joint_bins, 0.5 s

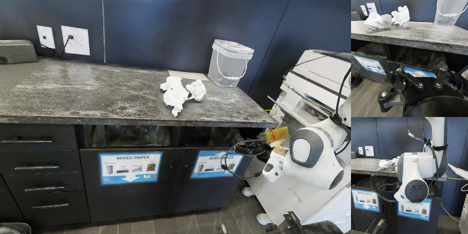R joints -33 36 8 -137 135 120 1, 551 -97 -54, 89 28 -37, 30 -95 -1, 85. Camera 35 376 408, 81 -25 -54, -19 -97 17

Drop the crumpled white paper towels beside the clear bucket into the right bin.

done
